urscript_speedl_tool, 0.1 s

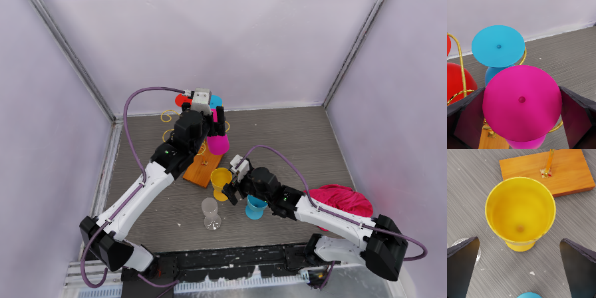R 19 793 349, -72 43 55, 60 -1 80, 88. L -46 599 501, 28 20 94, 96 -11 -26, 76. Camera 979, -1 85 53, 100 1 0

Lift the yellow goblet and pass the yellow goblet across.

speedl(in_tool([-0.031, -0.004, 0.018, 0.00, -0.07, 0.00]), a=5) # right
rq_move(0) # right
speedl(in_tool([-0.016, 0.056, -0.025, -0.07, 0.01, 0.16]), a=5) # left
rq_move(95) # left
